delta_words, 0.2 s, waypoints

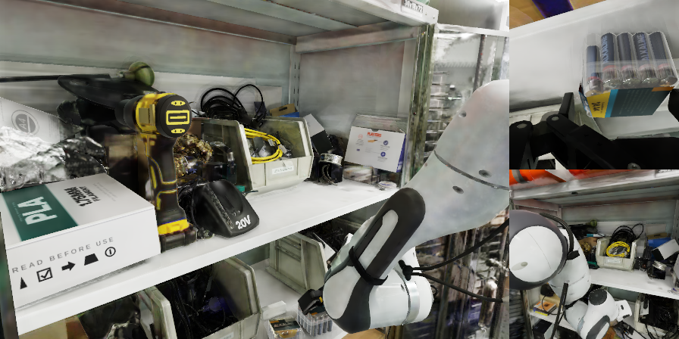R 163 486 725, -24 81 53, -91 1 -42, 88. Camera 536, 0 20 98, 100 -2 0

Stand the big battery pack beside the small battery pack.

R right 10 up 20 near 30 tipnear 1 open 1
